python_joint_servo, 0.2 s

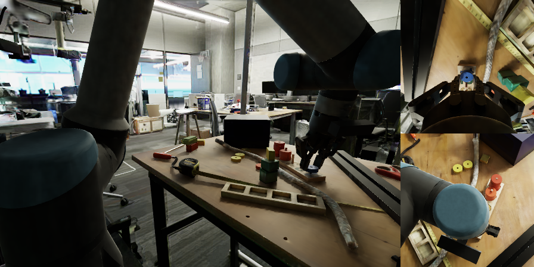R joints -210 -71 110 -128 -73 88, 573 -92 44, 14 26 -96, -89 46 0, 33. Camera -1 -319 250, 61 76 -21, 78 -63 -2
arm.servo_j([-3.662, -1.237, 1.911, -2.234, -1.277, 1.530])
arm.gripper.move(0.033)

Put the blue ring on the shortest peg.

arm.servo_j([-3.662, -1.234, 1.913, -2.239, -1.277, 1.530])
arm.gripper.move(0.000)
